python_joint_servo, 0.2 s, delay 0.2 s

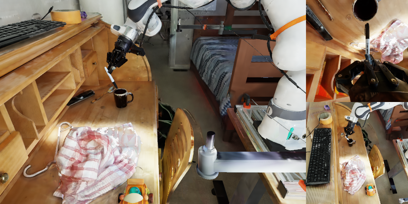R joints -64 45 47 -92 15 135 -89, 715 -211 215, 43 51 -74, -76 65 0, 10. Camera 469 652 532, 4 -87 -48, -100 -5 0
arm.servo_j([-1.109, 0.791, 0.826, -1.600, 0.264, 2.357, -1.552])
arm.gripper.move(0.010)

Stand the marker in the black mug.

arm.servo_j([-1.087, 0.803, 0.806, -1.577, 0.261, 2.364, -1.532])
arm.gripper.move(0.000)
